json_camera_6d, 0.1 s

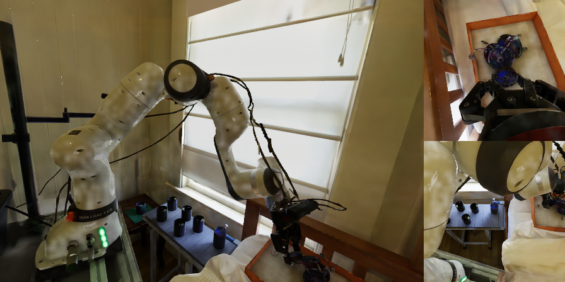R 277 397 587, 20 96 -19, -81 5 -58, 61. Camera 556, 7 -97 -22
{"arm": {"position": [0.277, 0.397, 0.587], "rotation": [0.549, -0.272, -0.790, -0.811, 0.054, -0.582], "gripper": 0.061}}

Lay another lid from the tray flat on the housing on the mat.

{"arm": {"position": [0.276, 0.395, 0.586], "rotation": [0.550, -0.271, -0.790, -0.811, 0.055, -0.583], "gripper": 0.021}}
